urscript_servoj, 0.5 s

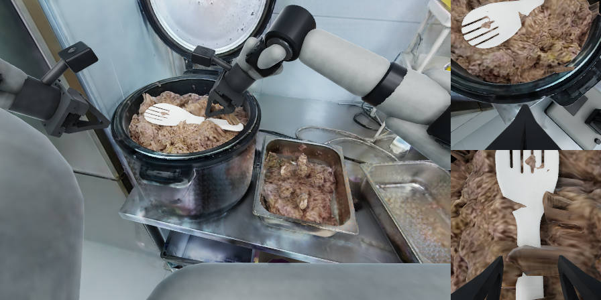R joints -54 22 -45 -106 28 63 -40, 529 92 314, 15 59 -79, 98 -22 2, 52. L joints -63 112 -60 -130 63 23 -40, 401 294 364, 44 -46 -77, -73 -69 0, 0. Torso joints 706. Base. Camera 64 58 632, 70 0 -71, 0 -100 0
servoj([-0.9470, 0.3880, -0.7787, -1.8469, 0.4835, 1.0987, -0.7061]) # right
rq_move(109) # right
servoj([-1.1079, 1.9494, -1.0486, -2.2672, 1.0910, 0.3956, -0.6953]) # left
rq_move(255) # left
set_torso([0.706])
set_base([0.000, 0.000, 0.0000])

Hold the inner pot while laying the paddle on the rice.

servoj([-0.9991, 0.5377, -0.6429, -2.0932, 0.6620, 1.2685, -0.7147]) # right
rq_move(106) # right
set_base([0.000, 0.000, -0.0003])
